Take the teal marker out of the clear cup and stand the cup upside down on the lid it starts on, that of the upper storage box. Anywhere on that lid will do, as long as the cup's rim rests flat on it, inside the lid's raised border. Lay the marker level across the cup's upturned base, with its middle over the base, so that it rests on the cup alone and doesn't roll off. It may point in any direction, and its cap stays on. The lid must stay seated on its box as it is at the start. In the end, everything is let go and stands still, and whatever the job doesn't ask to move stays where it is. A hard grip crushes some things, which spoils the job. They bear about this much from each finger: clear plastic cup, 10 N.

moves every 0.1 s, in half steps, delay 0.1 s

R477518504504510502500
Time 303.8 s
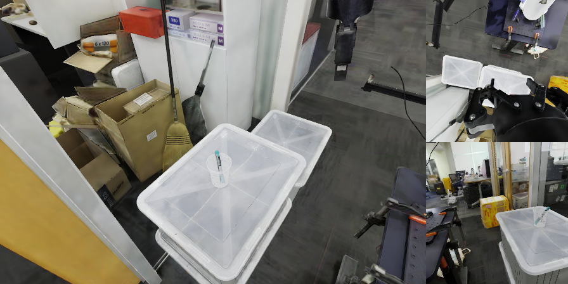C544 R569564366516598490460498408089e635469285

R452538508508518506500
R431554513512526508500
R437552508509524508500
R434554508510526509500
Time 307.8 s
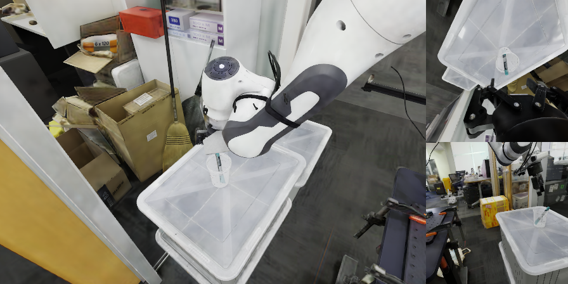C544 R499633383496595532401501485089e577505305

R485518520
R488514517
R490510516
R492506515
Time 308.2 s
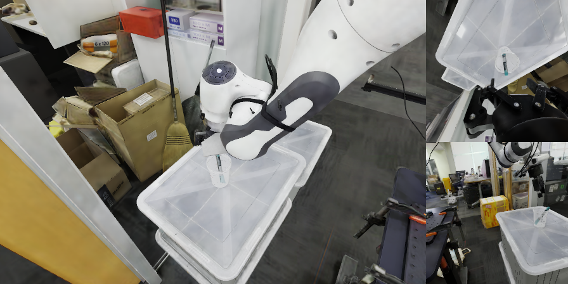C544 R498635384496595532401501485089e576507306

R492502512
R493502511
R493502511
R495502509
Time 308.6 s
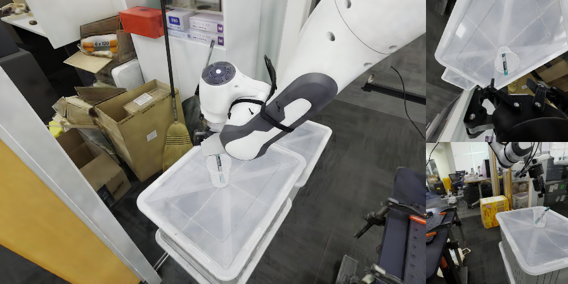C544 R497635384496594533401501485089e576508306

R496502508
R498502504
hold
hold
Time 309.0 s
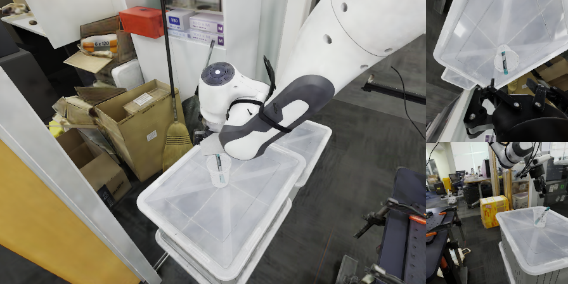C544 R497636386496594534401501486089e575509306

hold
hold
R501524510501494502460
R503546519501488502460
R505560525500484500460
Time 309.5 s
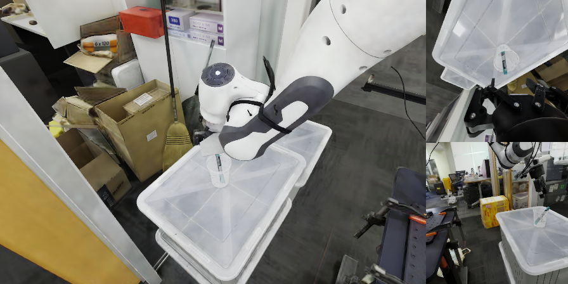C544 R496637386495594534401500485081e575510306

R505564527499484498460
R499554524499486498468
R493542519497488500478
R490532513498488501488
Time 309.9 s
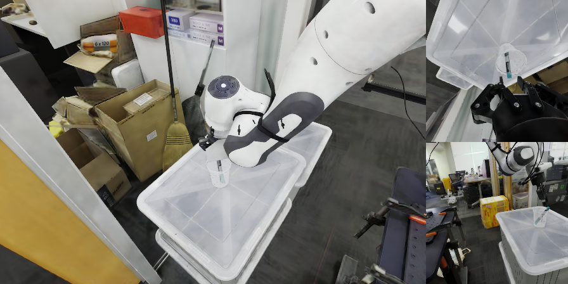C544 R498645389494594535402501481042e573515309

R489524509498490501500
R491520508497492500500
R492520506497492500500
R492520506496494501500
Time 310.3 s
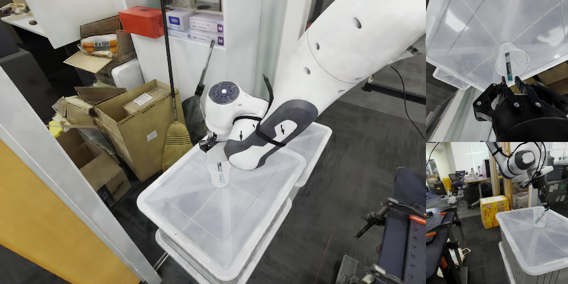C544 R497649391493593535402501479034e572519311

R495520507496494501500
R495518507496494501500
R495512504497494500500
R494508502497494500500
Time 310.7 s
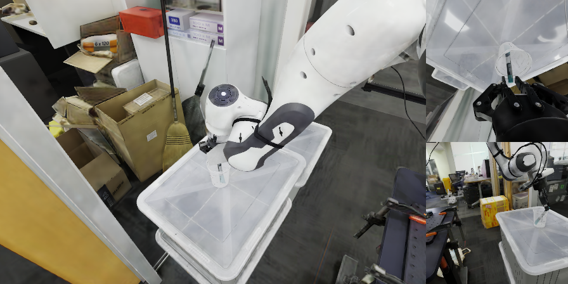C544 R497651392493594535402501479034e572521312

R494504499497494500500
R496502498497494500500
R497502500497494500500
R499502498497494500500
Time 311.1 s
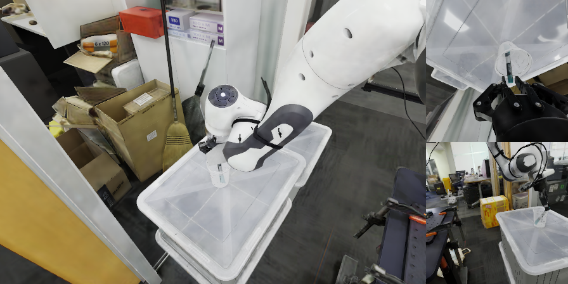C544 R497652392493593535402501478034e572522312

hold
hold
hold
hold
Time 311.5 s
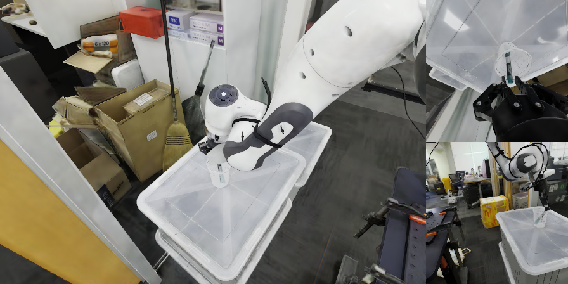C544 R497652392493594534403501476034e572522313

hold
hold
R499498498500500500466
R500498500500500500466
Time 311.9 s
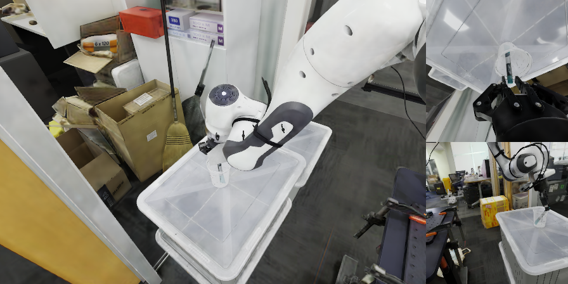C544 R496652392492594533403501476033e572522313

R500498500500500500469
R502498499500502500479
R502498499500502500486
R502498499500502500486
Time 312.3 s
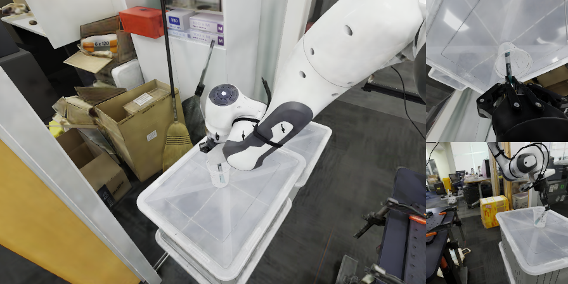C544 R496652392492594533403501476014e572522313

R502498499500502500486
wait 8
R502464499
R502430499
R504390499496502498490
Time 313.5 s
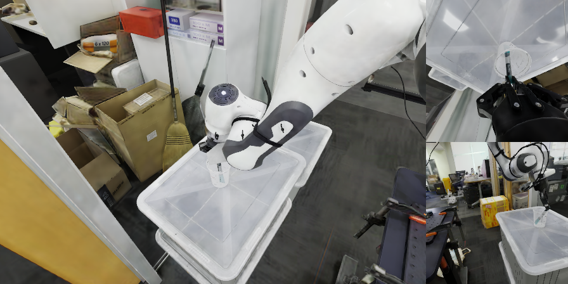C544 R496651392492594534403500476014e573520313

R511362494493506495490
R520350486485512494490
R523352478478518495490
R533388465469526497490
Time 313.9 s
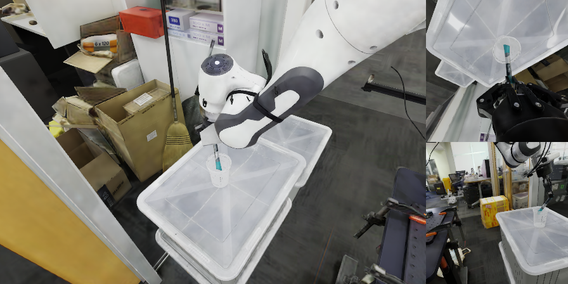C544 R494632394494594533402500482014e577511311

R538426455462530498490
R546474449457532502490
R548506445457534505490
R549526443457538505490
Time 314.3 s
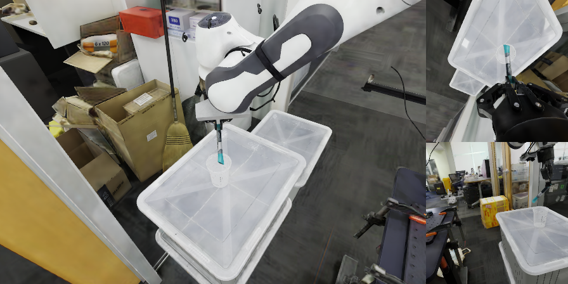C544 R499619390499598518400500499014e583502311

R551534439457540505490
R551534437457542507490
R550532435458542509490
R547536438458542512490
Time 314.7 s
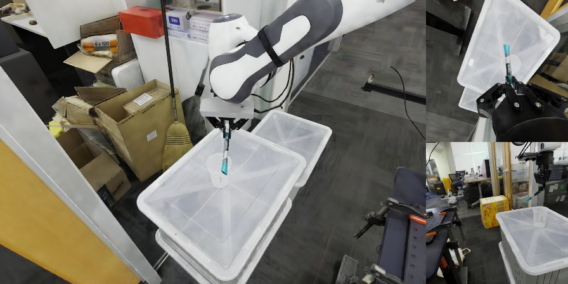C544 R506624383499600498402499519014e586502314

R544540440460542515490
R539546444461542519490
R537552448463542521490
R536556452465542524490
